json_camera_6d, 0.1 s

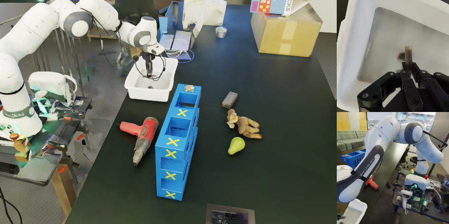R -114 -219 1763, -3 77 64, -18 -64 75, 16. Camera 1062, 0 -77 -64
{"arm": {"position": [-0.114, -0.219, 1.763], "rotation": [-0.983, 0.091, -0.158, -0.179, -0.637, 0.750], "gripper": 0.016}}

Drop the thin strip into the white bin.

{"arm": {"position": [-0.101, -0.213, 1.772], "rotation": [-0.985, 0.107, -0.139, -0.175, -0.627, 0.759], "gripper": 0.000}}
